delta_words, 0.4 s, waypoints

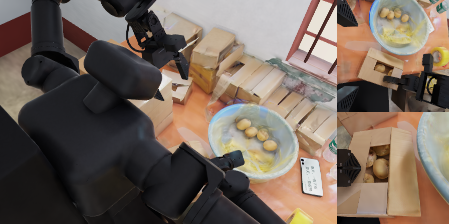R 61 927 444, -31 87 39, 28 48 -83, 0. L 23 676 606, 37 90 -24, -68 9 -73, 108. Camera 1011, 0 79 62, 100 0 0

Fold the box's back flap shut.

R right 45 up 23 near 21 tipaway 7 ccw 18 tipright 10 L close 1
